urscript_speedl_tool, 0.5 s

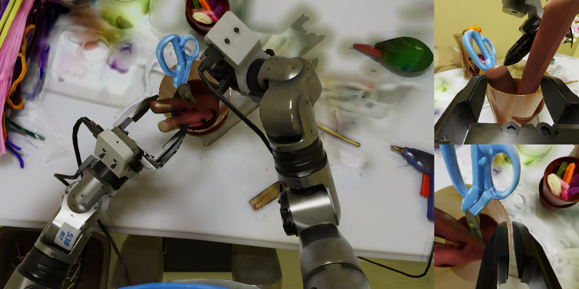R 27 587 200, -59 73 36, 61 10 79, 6. L -40 567 119, 68 -2 73, 73 -4 -68, 59. Camera 704, 6 99 13, 100 -6 0

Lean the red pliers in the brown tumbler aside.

speedl(in_tool([0.000, 0.000, 0.000, 0.00, 0.00, 0.00]), a=5) # right
rq_move(255) # right
speedl(in_tool([0.001, 0.000, 0.000, 0.00, 0.01, 0.00]), a=5) # left
rq_move(201) # left
